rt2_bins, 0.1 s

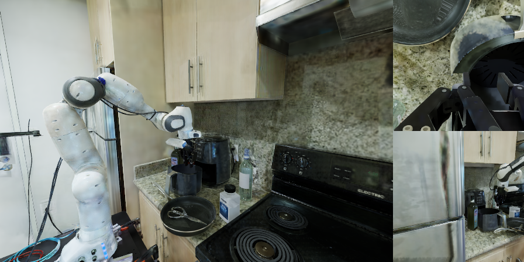R 482 6 210, 9 1 -100, -10 100 0, 39. Camera -48 -737 549, 62 77 -15, 78 -62 -1

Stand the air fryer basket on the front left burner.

0 131 127 125 128 129 127 147
